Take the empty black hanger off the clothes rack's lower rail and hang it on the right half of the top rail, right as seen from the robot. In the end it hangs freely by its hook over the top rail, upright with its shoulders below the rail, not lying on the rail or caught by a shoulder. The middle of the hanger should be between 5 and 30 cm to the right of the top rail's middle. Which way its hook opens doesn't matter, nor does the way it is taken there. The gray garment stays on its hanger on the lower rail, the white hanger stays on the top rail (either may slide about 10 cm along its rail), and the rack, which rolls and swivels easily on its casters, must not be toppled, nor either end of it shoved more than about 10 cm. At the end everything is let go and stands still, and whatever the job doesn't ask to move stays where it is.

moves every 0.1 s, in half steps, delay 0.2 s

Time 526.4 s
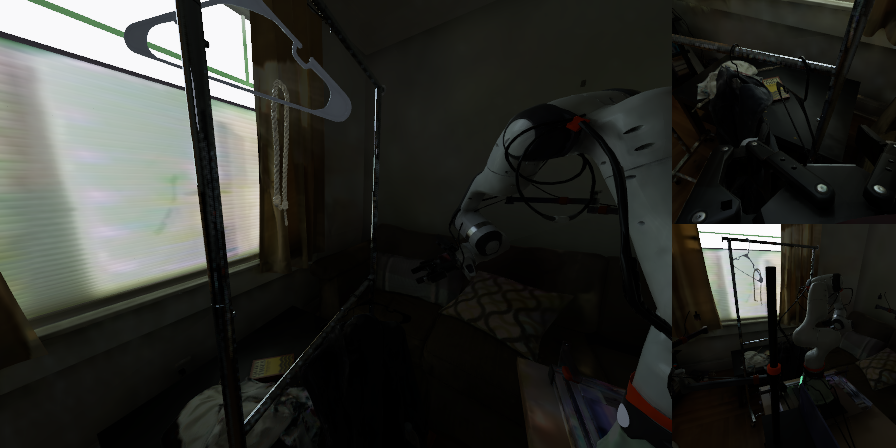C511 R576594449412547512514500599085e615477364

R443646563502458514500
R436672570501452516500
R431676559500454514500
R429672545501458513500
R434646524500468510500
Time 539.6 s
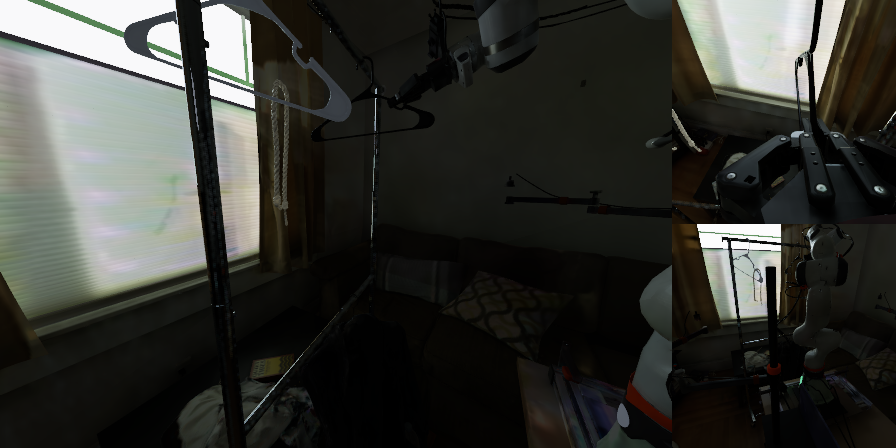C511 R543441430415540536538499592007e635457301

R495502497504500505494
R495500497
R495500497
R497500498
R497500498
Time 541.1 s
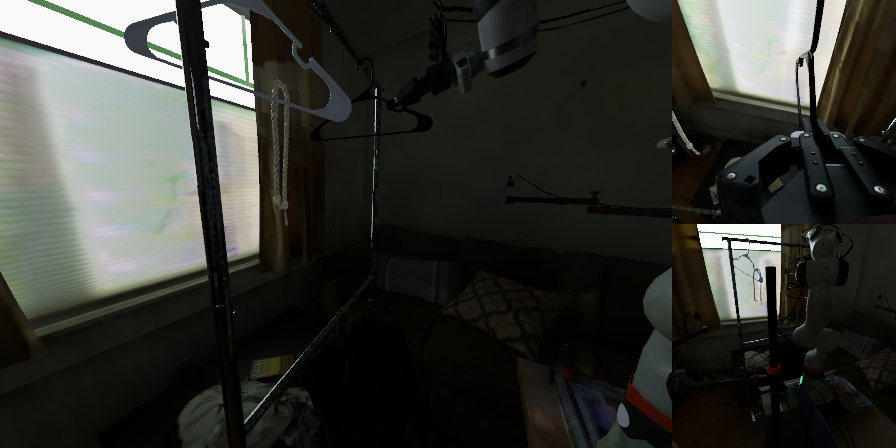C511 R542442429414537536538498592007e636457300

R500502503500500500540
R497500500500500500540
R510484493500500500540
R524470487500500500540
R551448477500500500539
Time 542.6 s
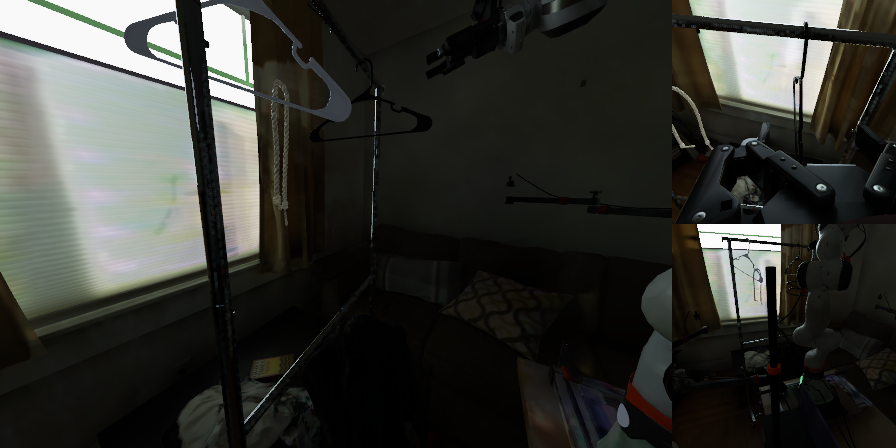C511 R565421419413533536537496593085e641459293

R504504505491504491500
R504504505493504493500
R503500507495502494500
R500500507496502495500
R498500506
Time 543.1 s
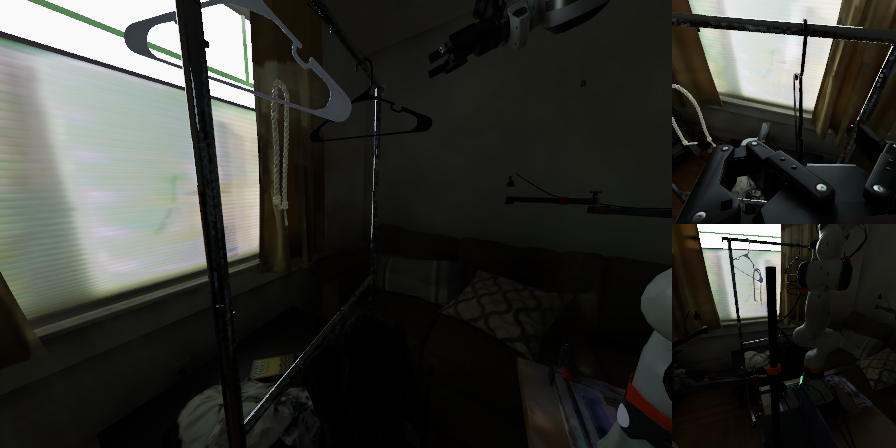C511 R566421419414536536538498593085e641459294

R497500505
hold
hold
R501500496
R501500496
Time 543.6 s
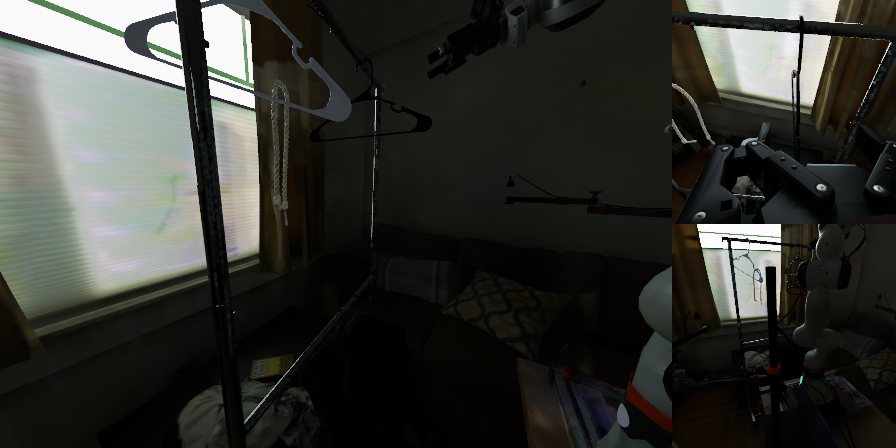C511 R565421420415537536538498592085e640459295

R501500496
R501500496
R501500496
R501500496
R501500496
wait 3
R500504500
R500504500
R500504500
R500504500
R500504500
hold
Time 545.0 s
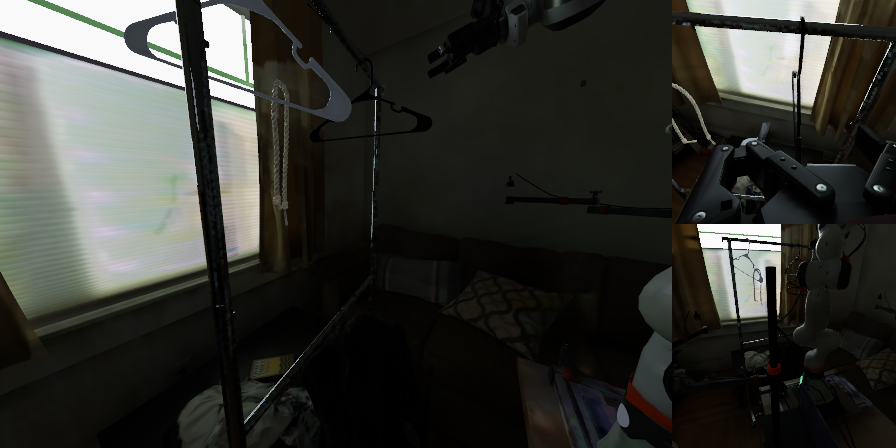C511 R565421419415537536538498592085e640459295

done
